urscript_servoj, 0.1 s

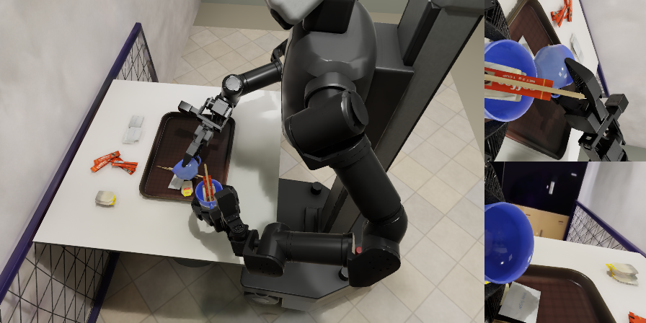R joints -11 -23 34 -90 -84 38 5, 402 82 96, 34 88 -34, 18 -42 -89, 84. L joints 39 22 9 -114 8 -4 -47, 295 160 113, 56 -75 -34, -80 -60 0, 84. Camera 93 697 1053, 10 -58 -81, -99 -16 0
servoj([-0.1984, -0.4049, 0.5926, -1.5686, -1.4629, 0.6585, 0.0896]) # right
rq_move(23) # right
servoj([0.6829, 0.3905, 0.1506, -1.9932, 0.1317, -0.0705, -0.8289]) # left
rq_move(22) # left

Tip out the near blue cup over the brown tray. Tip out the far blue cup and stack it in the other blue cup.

servoj([-0.2377, -0.4821, 0.7297, -1.6487, -1.0652, 0.4805, 0.2794]) # right
rq_move(63) # right
servoj([0.6513, 0.3671, 0.1186, -2.0199, 0.1548, 0.0353, -0.8086]) # left
rq_move(63) # left
